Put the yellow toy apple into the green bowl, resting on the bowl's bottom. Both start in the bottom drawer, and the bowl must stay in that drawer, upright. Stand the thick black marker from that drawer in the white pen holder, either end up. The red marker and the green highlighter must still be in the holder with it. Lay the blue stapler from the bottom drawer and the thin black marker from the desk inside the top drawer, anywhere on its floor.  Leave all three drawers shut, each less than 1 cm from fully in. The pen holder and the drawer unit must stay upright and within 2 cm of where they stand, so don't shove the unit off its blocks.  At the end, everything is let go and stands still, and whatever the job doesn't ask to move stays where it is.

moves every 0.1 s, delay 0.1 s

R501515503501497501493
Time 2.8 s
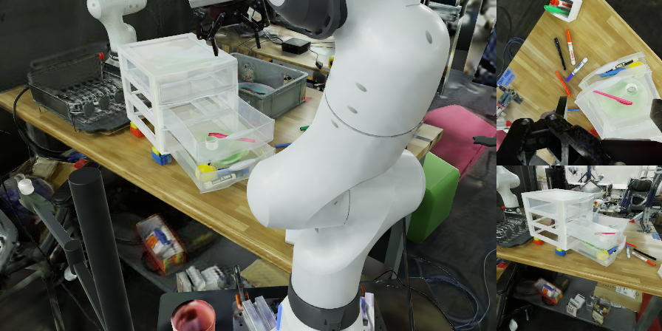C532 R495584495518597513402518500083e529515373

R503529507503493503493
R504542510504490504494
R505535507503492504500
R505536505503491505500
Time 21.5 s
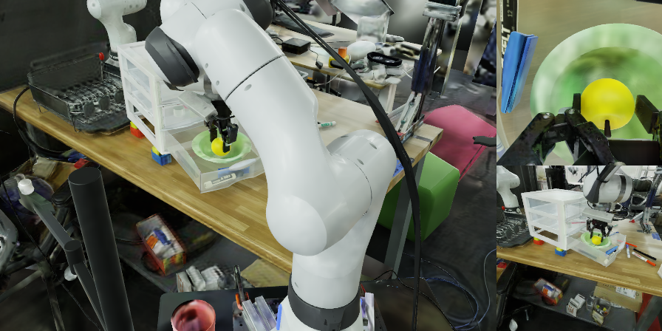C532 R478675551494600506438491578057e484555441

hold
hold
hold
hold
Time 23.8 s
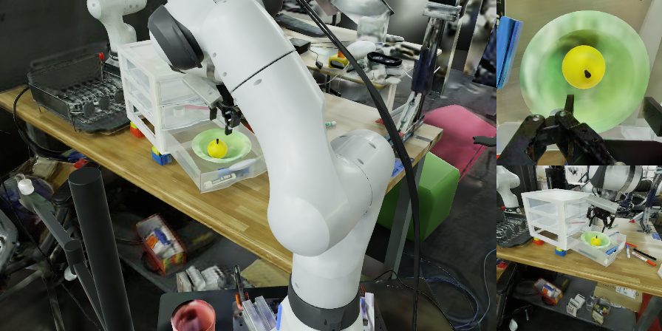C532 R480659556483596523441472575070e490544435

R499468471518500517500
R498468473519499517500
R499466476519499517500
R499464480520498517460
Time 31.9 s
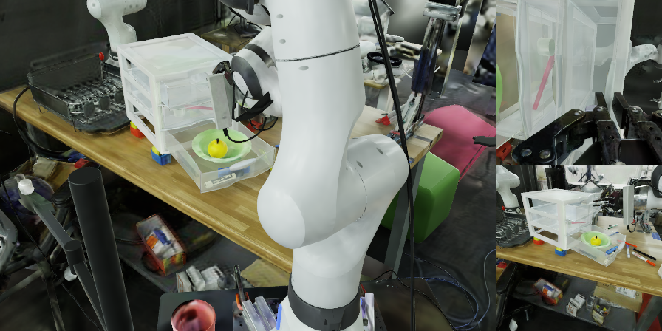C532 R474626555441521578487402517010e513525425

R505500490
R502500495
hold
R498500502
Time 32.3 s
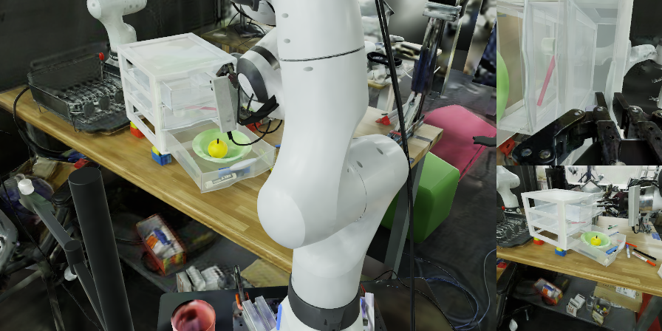C532 R476626552441521578487402517010e515524423

R497500503
R497500503
R497500503
R497500503
R497500503
R497500503
R497500503
R497500503
R497500503500500500518
R497500503500500500518
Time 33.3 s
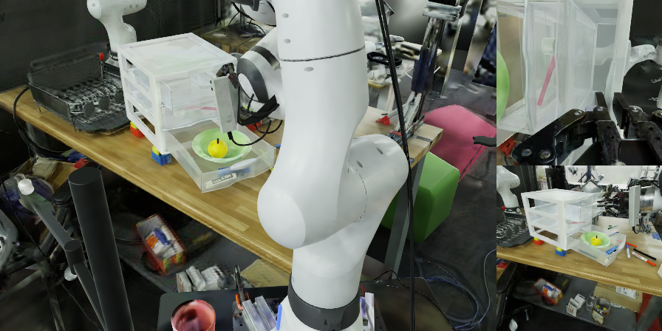C532 R476626552441521578487402517010e515524423

R498500503500500500518
R499502501499500500510
R502506499
R502507498
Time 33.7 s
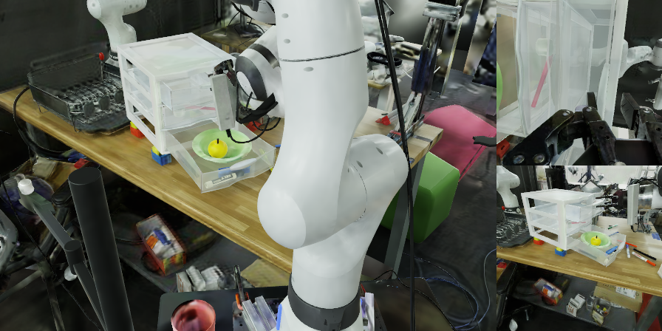C532 R475624553440520578487402515028e515524423

R502505498
R502503499
R502501499
hold
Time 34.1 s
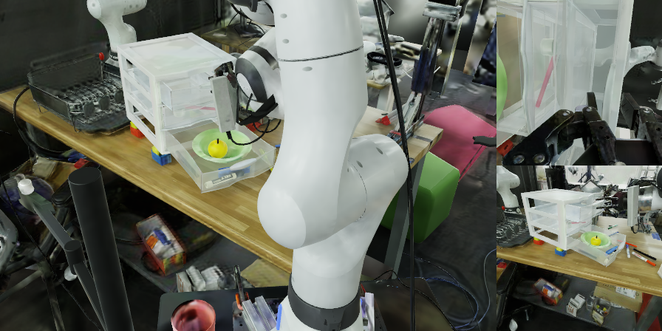C532 R475626553440521577487402516028e514524424

hold
hold
R509501486495500496500
R516503473490500492500
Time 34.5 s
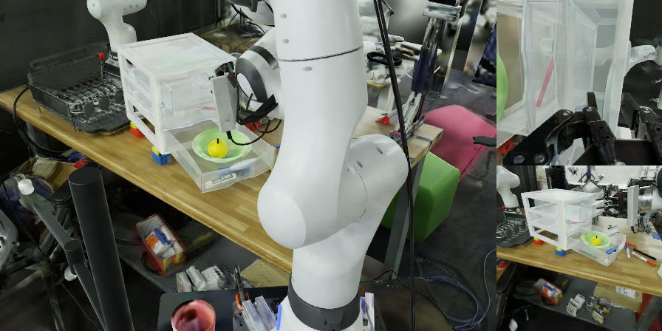C532 R476627553441523577486403518028e515524423

R516500470489500492500
R515500467486500490500
R514505465484500489500
R509509468482500488500
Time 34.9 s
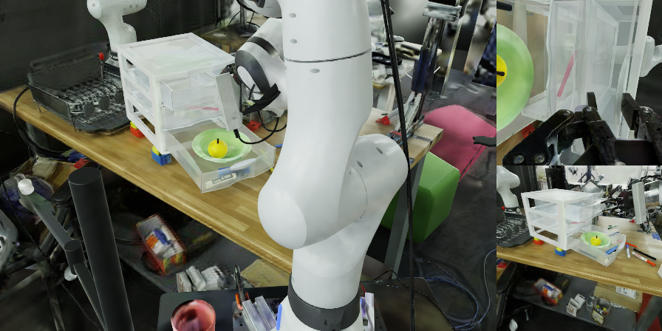C532 R481629548445537575478407530028e517522420

R505511471481500487500
R502513474480500486500
R501513478480500486500
R500514482480500486500
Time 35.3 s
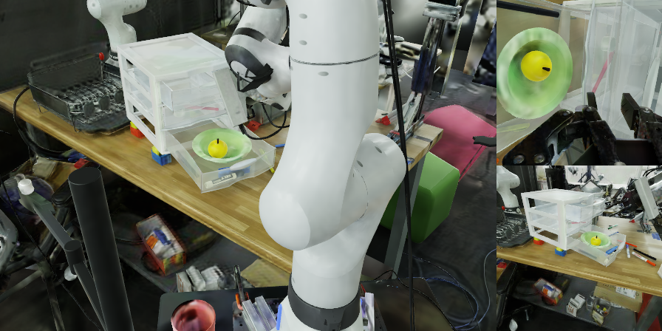C532 R485635539453562563464421550028e518520416

R501515483480501486500
R501517484481502486500
R501519483483502487500
R500519483486502489500
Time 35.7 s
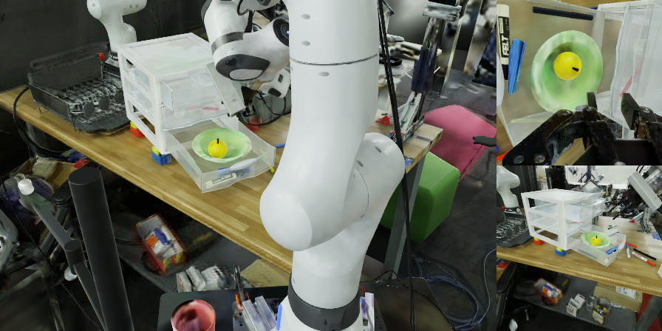C532 R486637536464579550454438564028e517520415

R500522482485503489500
R500522482485504489500
R501519484487504490500
R499523482485505489500
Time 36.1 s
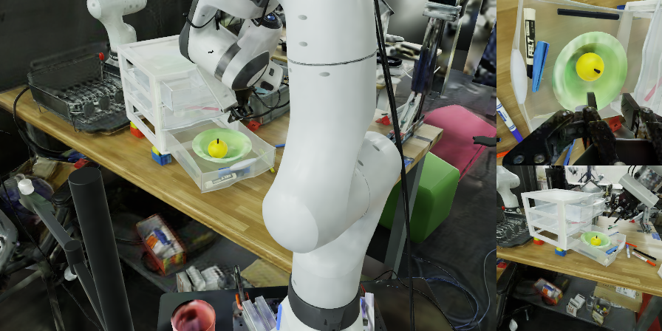C532 R486641534476588541451452573028e515520415

R498526480483505488500
R497529481481507486500
R495529484481509485500
R492529489482511483500
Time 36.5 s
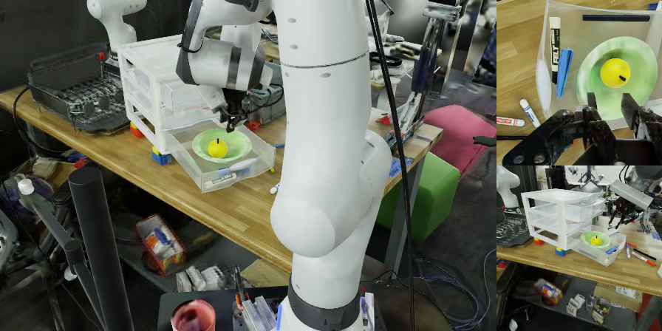C532 R485647529486595530451468581028e511521415

R491530492483512481500
R490532494484513480500e449530517
R491532496485512480500e448534519
R496525499488509484500
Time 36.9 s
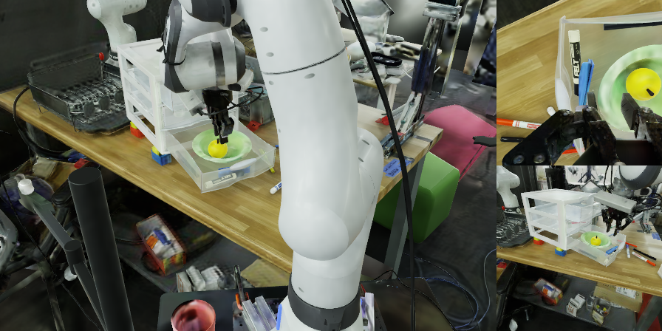C532 R481654525503599515458488590028e500526418

R499524500490506487500
R501522500491504490500
R501520498492503492500
R500518497492503494500
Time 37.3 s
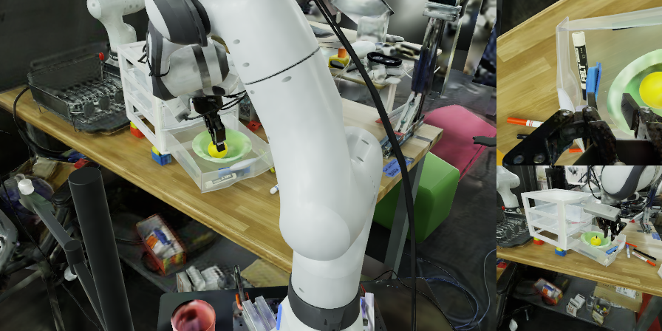C532 R480661526517598507464500593028e490534422

R500517497493502495500
R500515497493502496500
R499515496493502497500
R499515496492502497500
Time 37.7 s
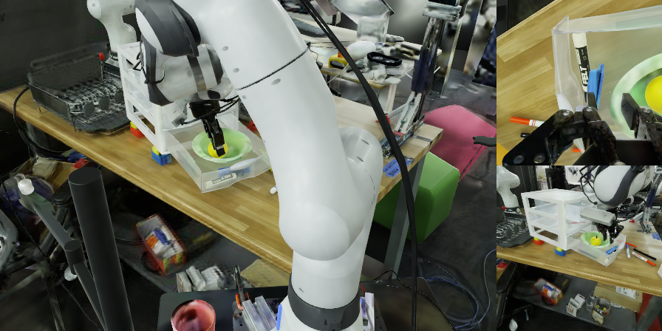C532 R480665526521598504466504594028e486538424

R498513495492502498500
R498511495493502499500
R498508495494501500500
R498506494495501500500
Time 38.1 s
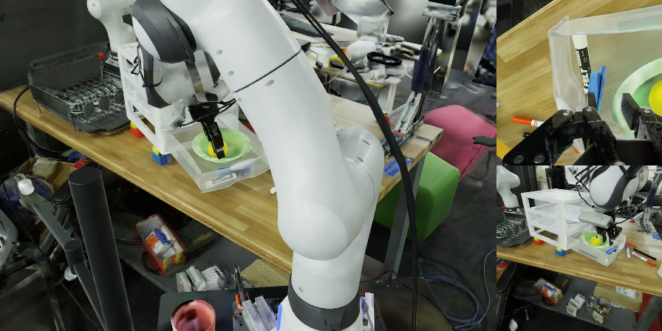C532 R480667526524597501467507594028e485540425

R498505493495501501500
R498504493495501501500
R499504495496501501500
R500503497
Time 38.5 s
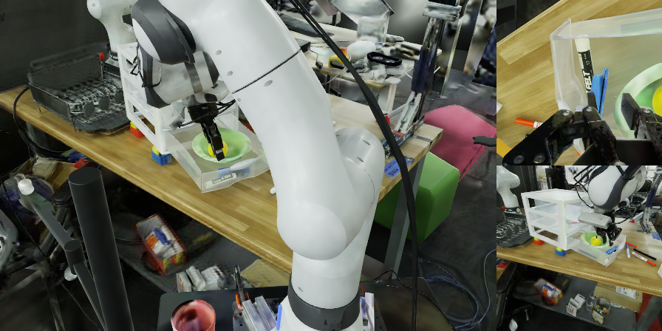C532 R479667525523597498468509594028e484541426

R500502499
hold
hold
hold
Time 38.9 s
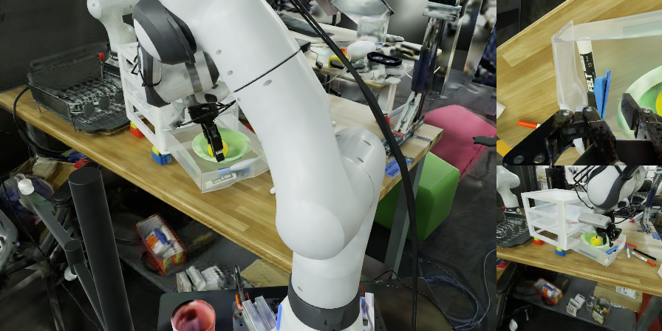C532 R479668525523597497468511594028e485541427

hold
hold
hold
R501509500501500498500
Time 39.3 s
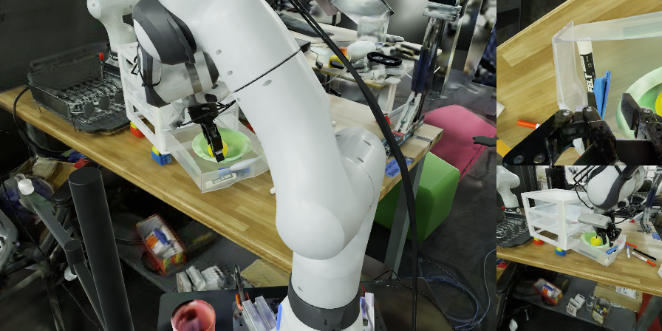C532 R479668525523597497468511594028e484541427

R502519499502500496500
R503525500502501495500
R504528501503501495500
R504525504503501496500
R504521505504501498500
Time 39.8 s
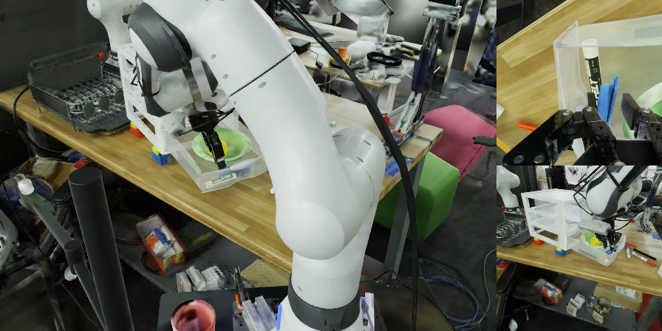C532 R481675523527596496468513594028e482545428

R505516507504502499500
R506513507504502500500
R504509506503502500500
R502506505503501500500
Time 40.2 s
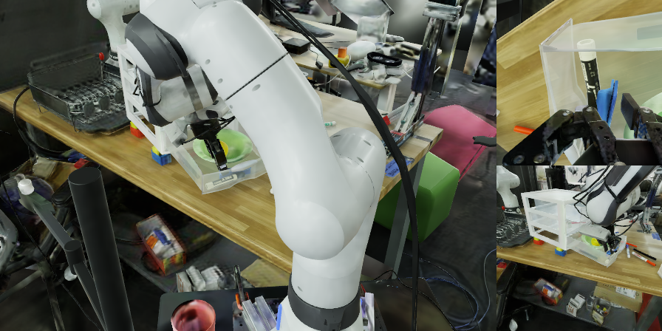C532 R483679524528596496468513594028e480547429

R499503506503501501485
R498503507503501501484
R498503508503501501487
R499503508503500501500
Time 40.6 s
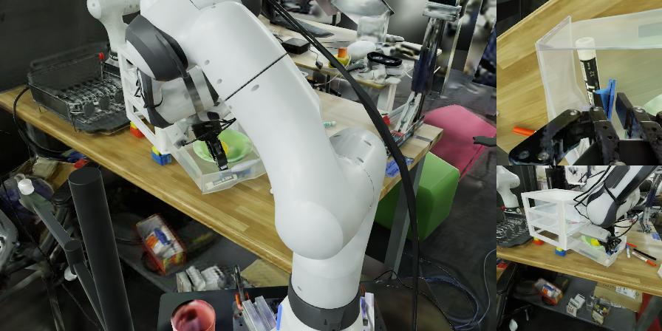C532 R483680524528596496469513594012e480548430

R499503507
R499503506
R498502505
R498502505
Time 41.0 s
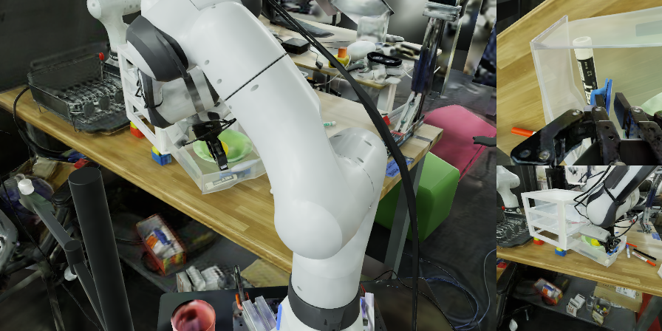C532 R483680525528596497469512594013e480548430

R499502504502500500487
R500501502502501500487
R500501501501501500489
R500500500501501500493
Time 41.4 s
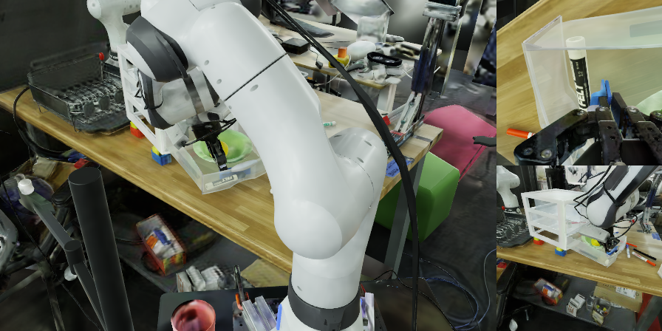C532 R483681526528596498468511594007e480549430

R501500500500501500493
R501500499500501500493
hold
hold
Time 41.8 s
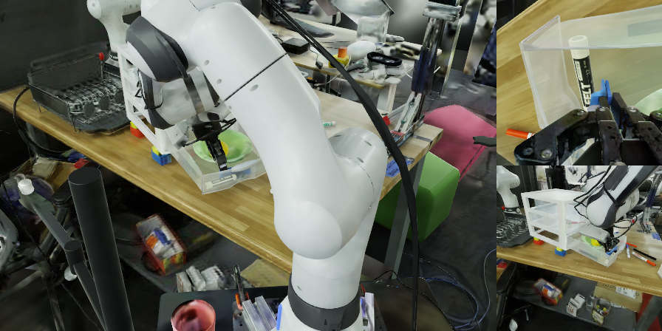C532 R483681526528596498469510594007e480549430

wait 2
R499493498
R497485498
R495472495
R493459493
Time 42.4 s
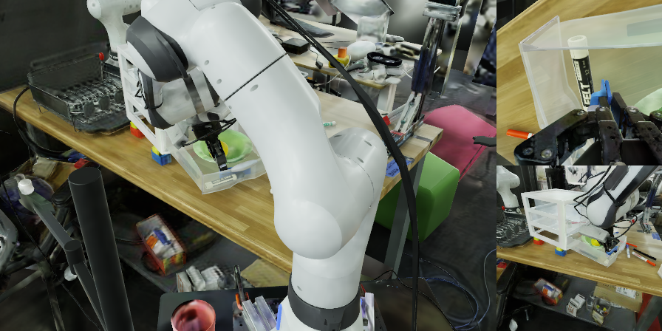C532 R482680526527596499469510595007e480548430

R492446489
R492437484
R495450483
R499466483
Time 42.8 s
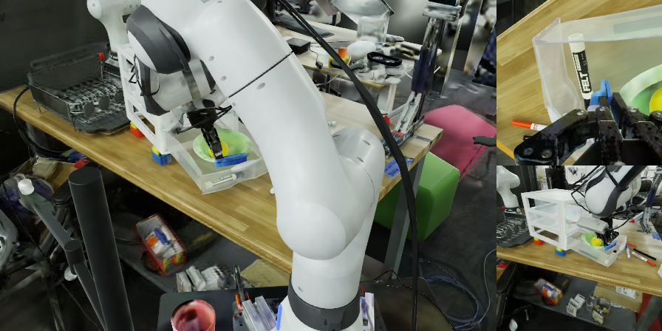C532 R479667527526596500469508595007e482543427

R504481484
R507490486498500497493
R508492488498500497493
R504492490
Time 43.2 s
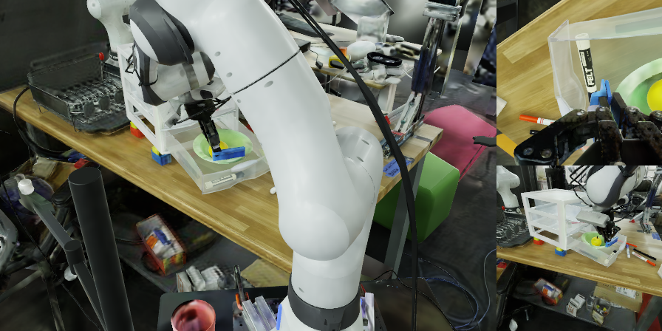C532 R479665525527596499469509595007e484540424

R501492493
R500494497
R500496499
hold
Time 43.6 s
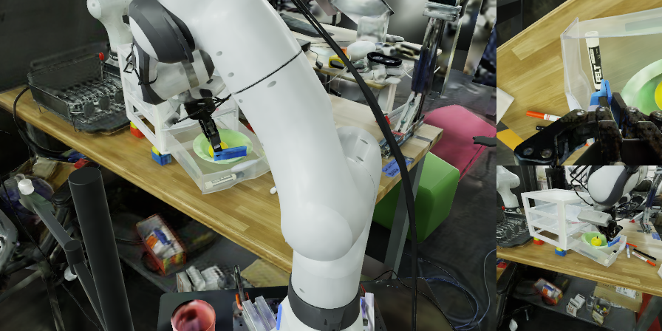C532 R480663522528596498469511595007e484539423

hold
R500502501
R499502502
R499502502
R499501502
R499501502
R499501502
R499501502
R499501502
R502480506503496501493
R505459511506493502493
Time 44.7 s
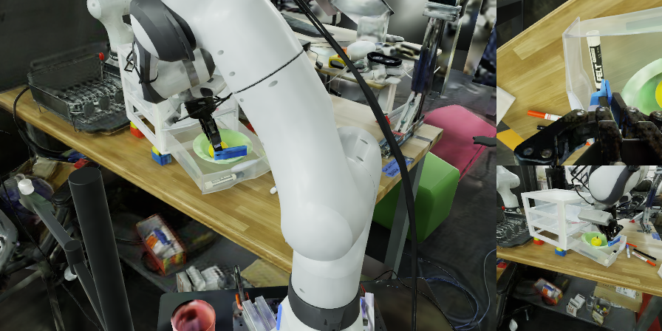C532 R480662523528596498469511594007e486537422

R507439515508490504493
R508427514509489506493
R508425511508488508493
R508428508507488508493
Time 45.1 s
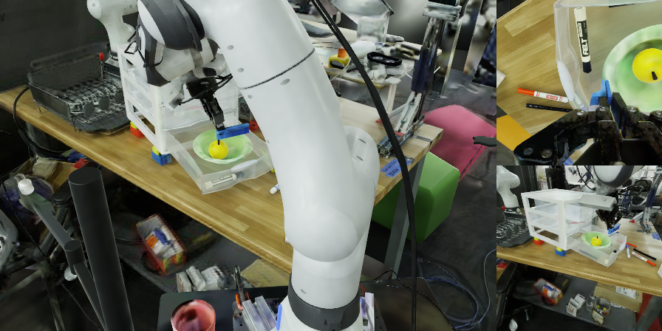C532 R483643530528596509461502592007e492531418

R506433512507488508493
R503437517506489507493
R500442525505489506493
R497444533505490505493
